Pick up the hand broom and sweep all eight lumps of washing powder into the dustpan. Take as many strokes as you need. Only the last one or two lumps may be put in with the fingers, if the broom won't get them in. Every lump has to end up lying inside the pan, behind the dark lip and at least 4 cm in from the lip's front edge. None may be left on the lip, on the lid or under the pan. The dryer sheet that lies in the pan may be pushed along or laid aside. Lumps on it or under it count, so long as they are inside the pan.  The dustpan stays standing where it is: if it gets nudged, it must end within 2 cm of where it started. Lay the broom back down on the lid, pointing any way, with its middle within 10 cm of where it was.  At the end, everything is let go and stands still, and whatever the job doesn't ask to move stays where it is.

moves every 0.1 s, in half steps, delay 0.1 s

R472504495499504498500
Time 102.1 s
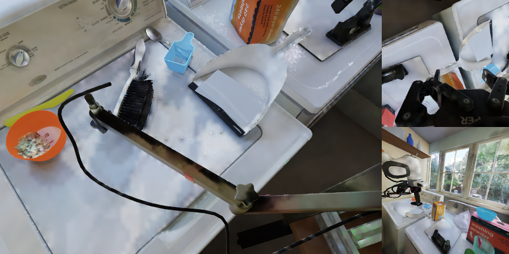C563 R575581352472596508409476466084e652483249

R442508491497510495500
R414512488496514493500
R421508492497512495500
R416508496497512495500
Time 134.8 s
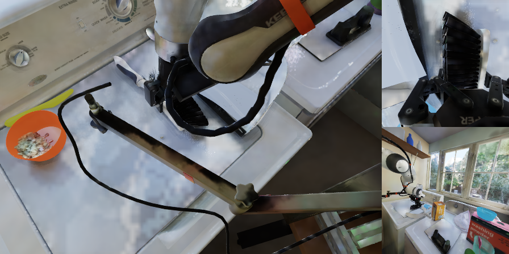C563 R489633333489599492418486444072e593506314

hold
hold
R487494481
R474488464
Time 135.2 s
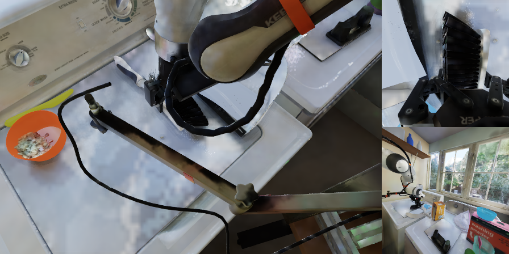C563 R488633332489599491418486444072e593506314

R463488446498500499490
R459488441
R462488450
R471490470499506498490
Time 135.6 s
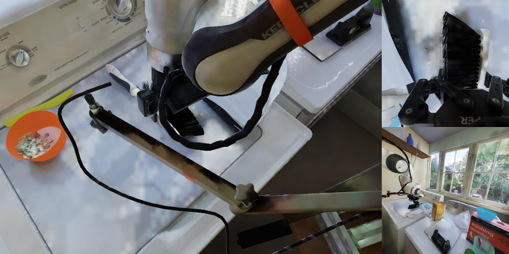C563 R485632324489599490420485442072e591506311

R474492482499506496490
R478494487499506496490
R478494487499506496490
R480496487499506496490
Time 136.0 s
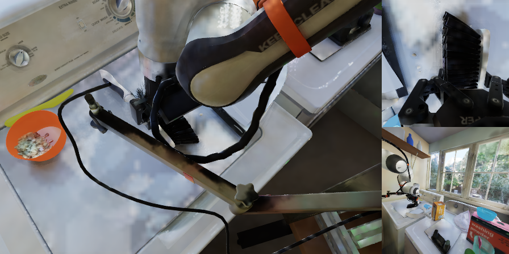C563 R482632320489599491420485442072e589506309

R480496487499506496490
R480496487498506494490
R480496487498506494490
R480496489498506494490
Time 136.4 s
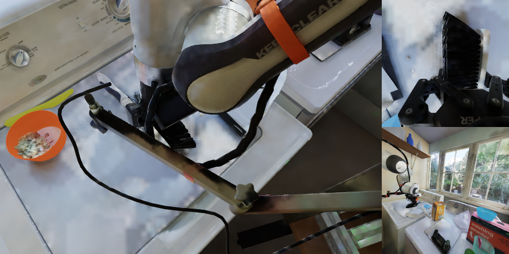C563 R481631317489599491419485443072e588506308

R484496494499506496490
R488496501499504496490
R491496505499504496490
R491496506499504496490
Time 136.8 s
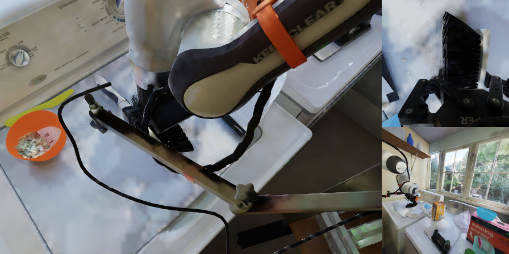C563 R479631316489599490419485443072e588506308

R491496505499504496490
R493496504
R494498500
R495500497
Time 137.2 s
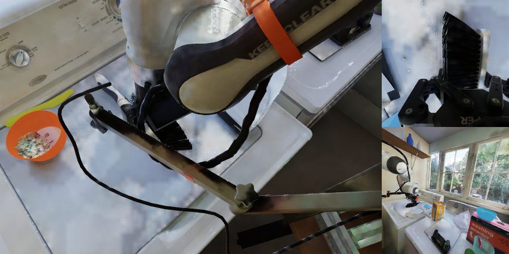C563 R479631317490599490418486444072e587507308

R497500497
hold
hold
R503500503
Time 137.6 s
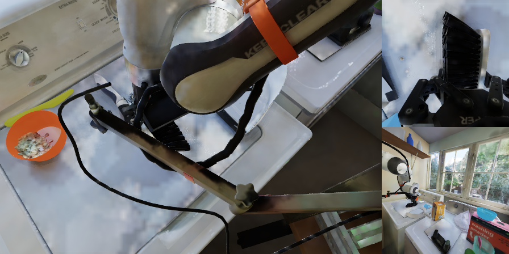C563 R478631316490599490418486445072e587508308

R503500503
R503500503
hold
hold
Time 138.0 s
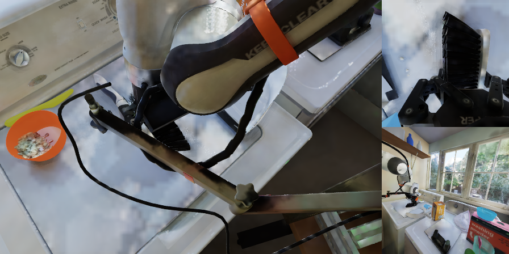C563 R478631316490599490418487444072e587508309

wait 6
R506502492
R511504489
R513506488
R515504488
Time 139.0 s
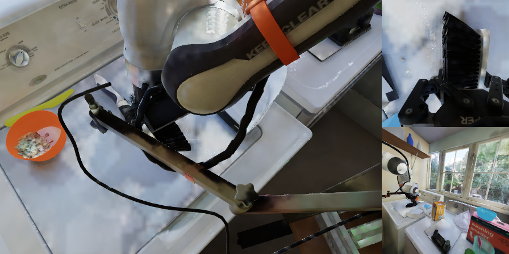C563 R479631316491599490418487444072e587508309

R515502488
R515502488
R516502490
R514502492
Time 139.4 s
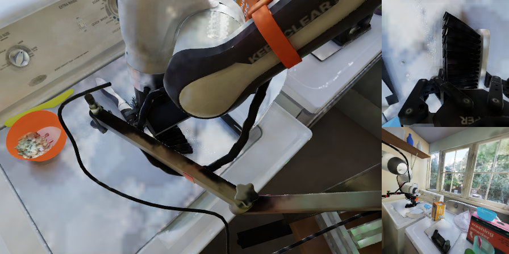C563 R480632314491599490418487444072e587507309

R513502494
R512502497
R512502497
R512500497
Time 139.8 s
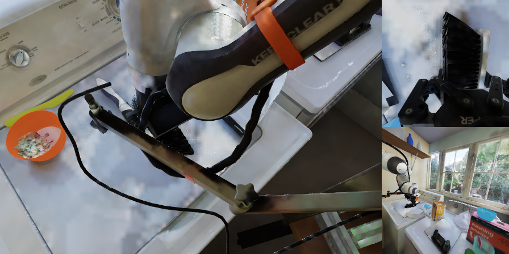C563 R480632314491599490418487444072e587507308

R510500497
R506500500
hold
hold
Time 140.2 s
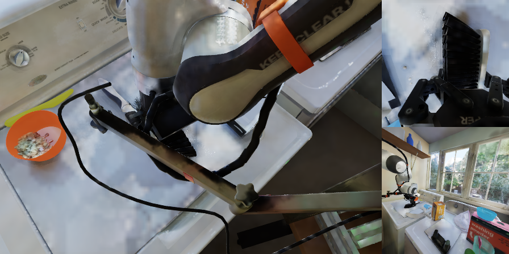C563 R482632313490599490418486444072e588506308

R497500503
R497500503
R497500503
R497500503
R609506599
R722510695
R688370659
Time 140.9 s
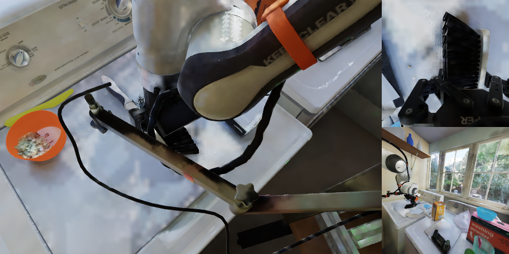C563 R486633318490599490418486445072e591503308

R608226577
R502262470
R441354396504490499490
R447456396501490498490
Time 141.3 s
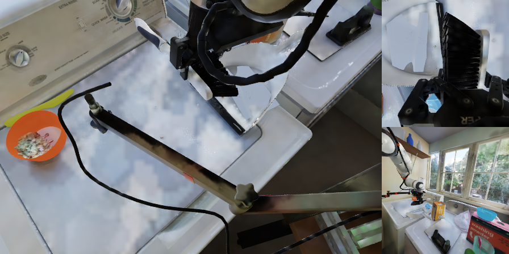C563 R502608338489599492416486447072e608491305

R468518434495494497490
R490530484495498497490
R490518509
R485504512
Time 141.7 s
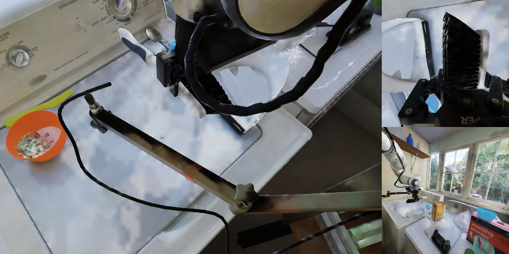C563 R499606326491599491417487445072e608489299

R481496507
R480494503
R482494503
R487498499
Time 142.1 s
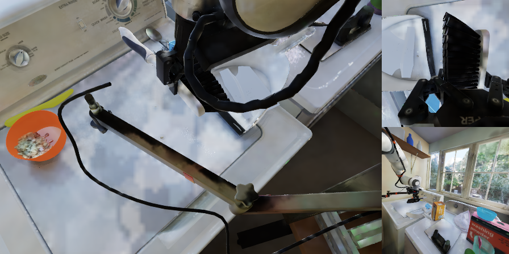C563 R498606327490599491417487445072e607489300

R493500498
hold
hold
hold
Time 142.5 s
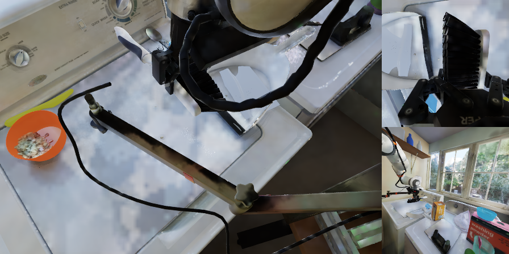C563 R497606327489599491418486445072e607490301

R504498499
R504498499
R504498499
R504498499
R504500501
R504500501
R504500499
R504498499
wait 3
R500498492500484500490
R500498484500468500490
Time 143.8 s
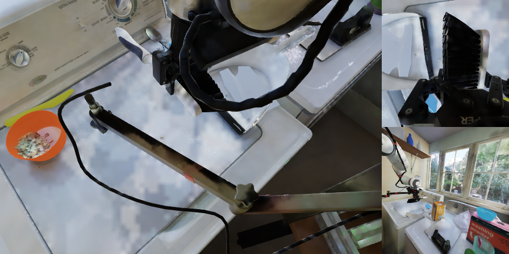C563 R497606327490599491418486444072e607490301

R498498478500454500490
R496500476501448502490
R496500476499444502490
R494502477499444502490
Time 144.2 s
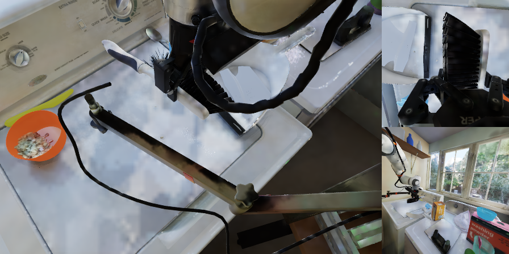C563 R497606323492599489431487429072e607490301

R492504479499444502490
R490506478499444502490
R490508478497442503490
R489508476497442503490
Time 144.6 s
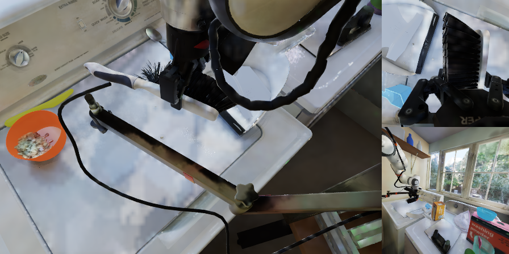C563 R498605320495599488453487413072e606490301

R490506478497442503490
R488506478497442503490
R487506476497444503490
R487506476497444503490
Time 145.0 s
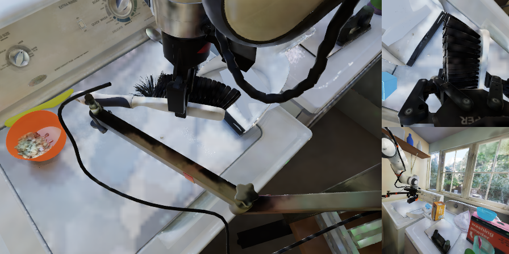C563 R497605316499599487479487403072e605491302

R489506482496460501490
R490506484496462501490
R490506486497460503490
R488506487497462503490
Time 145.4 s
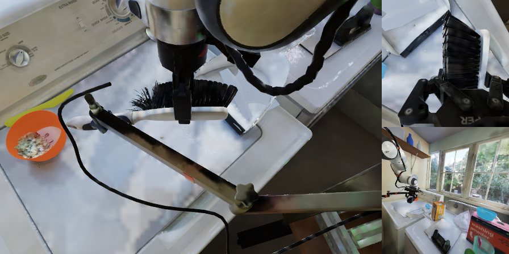C563 R497605313502599486500486401072e604492303

R490506484497462503490
R489506482497460503490
R489506482497462503490
R488504487496472501490
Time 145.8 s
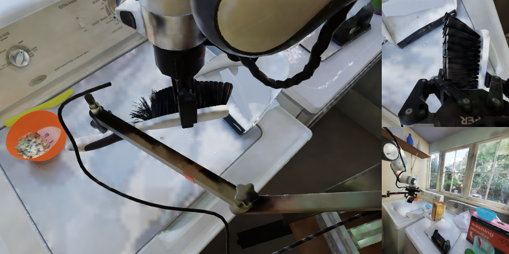C563 R497605311504599487518486403072e604493304

R490504492496484501490
R489504497497490503490
R489506499499494502490
R491506498499494502490
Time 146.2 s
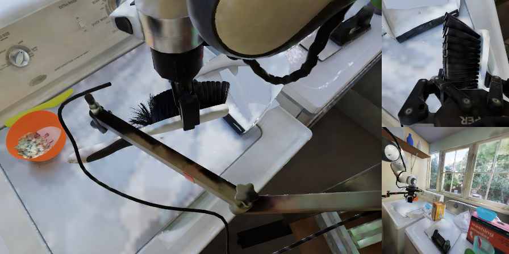C563 R497605310505599487525486404072e603493304

R491506498499494502490
R491506496
R491504498
R493504498
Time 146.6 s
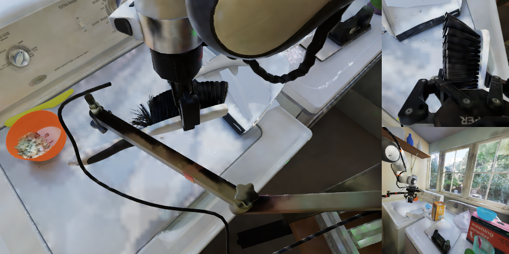C563 R496606310505599486527486405072e603493305

R493502498
R496500499
hold
hold
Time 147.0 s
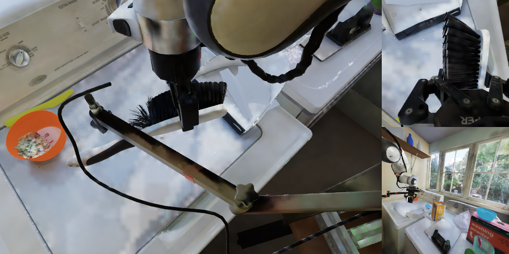C563 R496606309505599486528485405072e602494305

hold
hold
hold
hold
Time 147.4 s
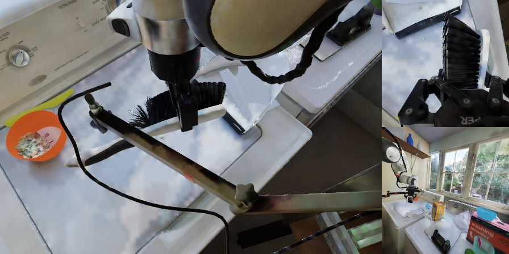C563 R495606309504599486528485405072e602494305

hold
R512524482500496500490
R521546463499490498490
R525556456499486498490
R531566446499482498490
R533568446500482500490
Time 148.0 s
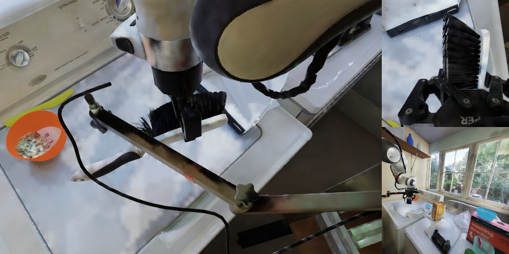C563 R497611305505599486532485407072e602494305

R532562450500482500490
R528558459500486500490
R525552469502488499490
R519546478502490499490
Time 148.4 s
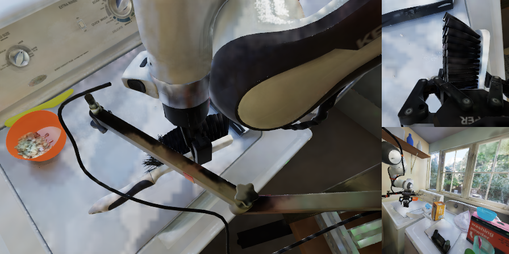C563 R500620297506599486540485410072e600495305

R516540483500492500490
R511526489
R509522495
R506520498
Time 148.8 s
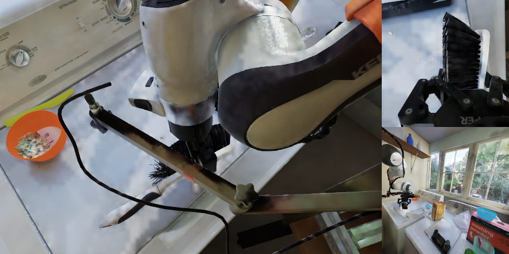C563 R502625294507599487543485411072e598497306

R506522500
R506524498
R506524498
R506524498
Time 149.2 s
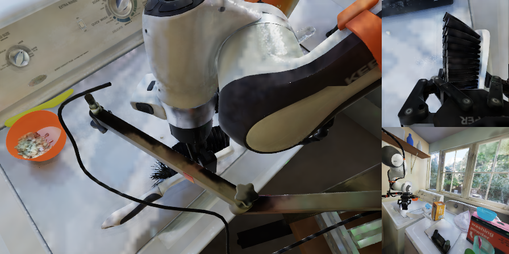C563 R502628294507599487544485411072e597498306

R506520498
R505514497
R505508497
R503504497
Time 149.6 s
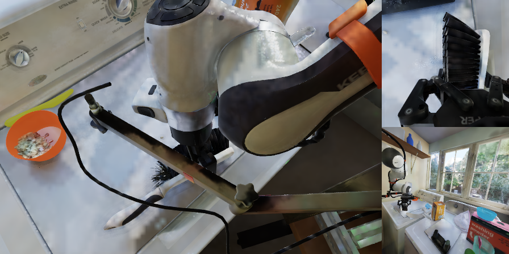C563 R502630294507599486544485412072e596499307

R504504499
R504502499
R504502499
R504502499
R504502499
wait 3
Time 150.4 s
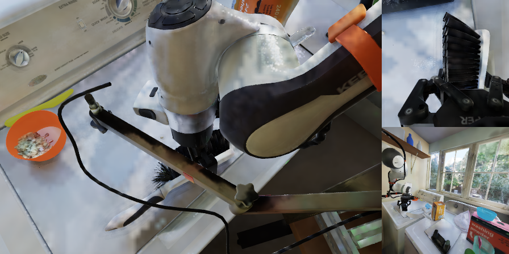C563 R503631294507599486544485412072e596499307

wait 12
R501502502
R502506501
R502510501
R502512499
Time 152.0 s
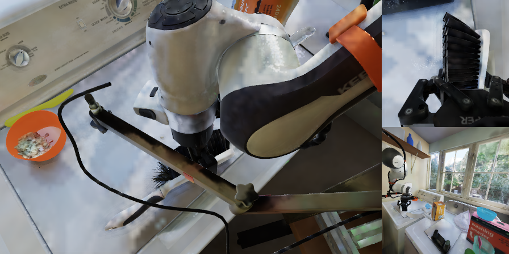C563 R503631294507599487544485411072e596499307

R500514500
R499516498
R498518499
R497520497
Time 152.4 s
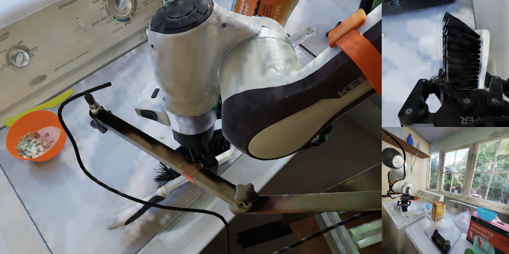C563 R503632295507599488544486411072e596499307

R497518497
R495516495
R495514495
R495514495
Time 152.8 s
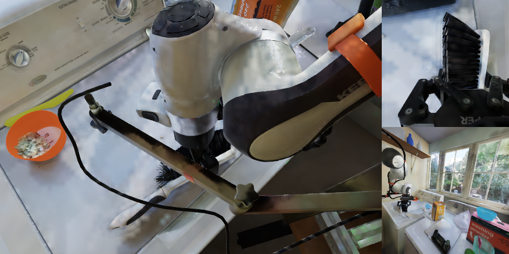C563 R504633295507599488544486411072e596499307

R495514495
R495514495
R495514495
R500500500500500500490
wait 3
R489500511
R477500523
R466498534
R457502541
R455504541
R457506539497498497490
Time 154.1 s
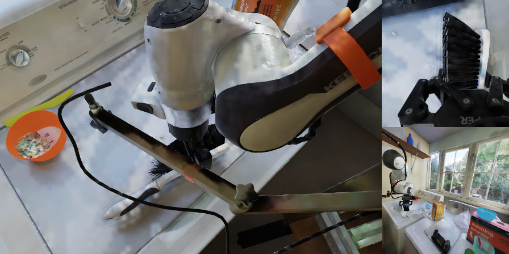C563 R500633299505599489543488410072e594501308

R460506538495504495490
R465508538495508495490
R475512540495522495490
R483516538495536495490
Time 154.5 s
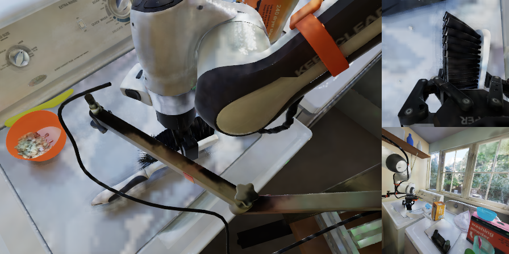C563 R494633305503599489539489409072e592504310

R494514531495546495490
R498514523495552495490
R501512518493554496490
R505510517493554496490
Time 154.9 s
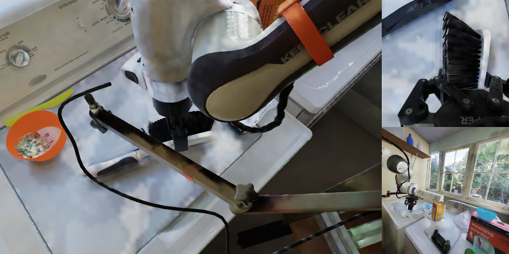C563 R491633311501599489519489402072e592505311

R509508518495554495490
R511506518495554495490
R514502515495556495490
R516506512495556495490
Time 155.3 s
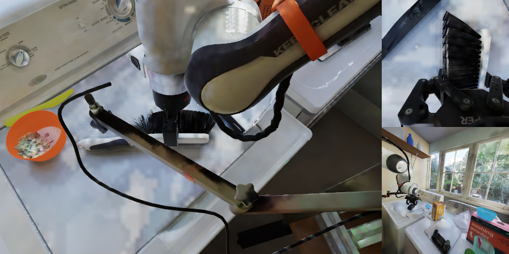C563 R490633314498599487492487401072e591505311

R520506511497556497490
R521508509497554497490
R523504508497554497490
R524502506495554495490
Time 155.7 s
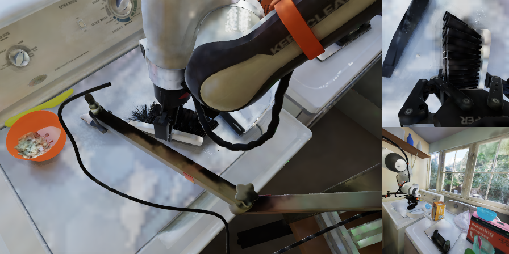C563 R489633317494599488465487407072e591504310

R524502506495556495490
R524506506495556495490
R524506506495556495490
R524506506495556495490
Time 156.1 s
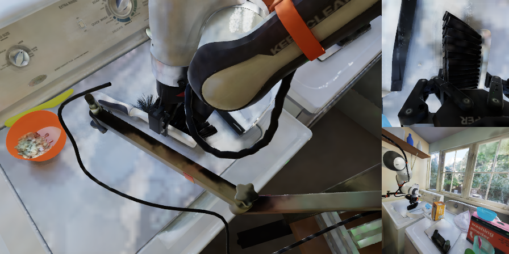C563 R489633319491599490441486420072e591503308

R524508506495556495490
R524508506495554495490
R525506500495538495490
R524500496495524495490
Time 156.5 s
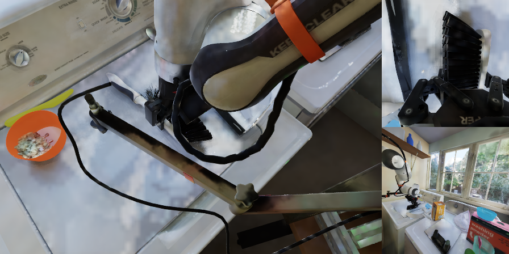C563 R489633322489599492423486438073e591502306

R525498491495512495490
R522502490495508497490
R500500500500500500490
hold
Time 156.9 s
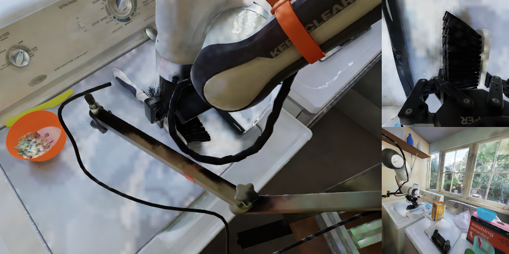C563 R489633322488599492419486443073e591502305

hold
hold
hold
hold
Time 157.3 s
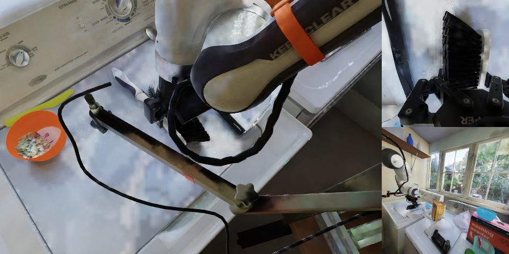C563 R489633322488599493419486443073e591502305

hold
hold
hold
hold
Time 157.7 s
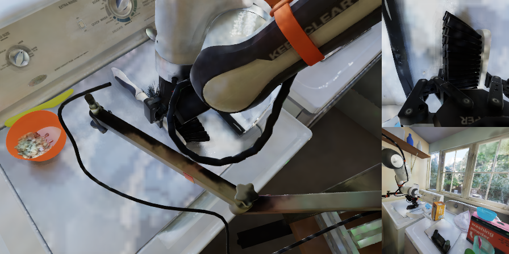C563 R489633322488599493419486443073e591502305

hold
hold
hold
hold
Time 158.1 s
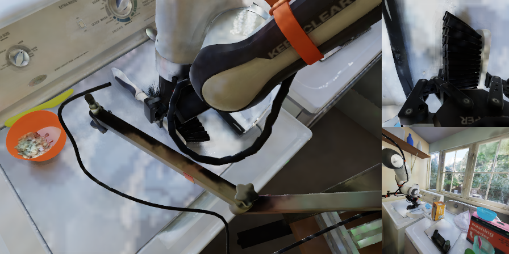C563 R489633322488599493419486443073e591502305

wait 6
R480490495499508498490
R459478492498514499490
R435476497498524499490
R421480500496530499490
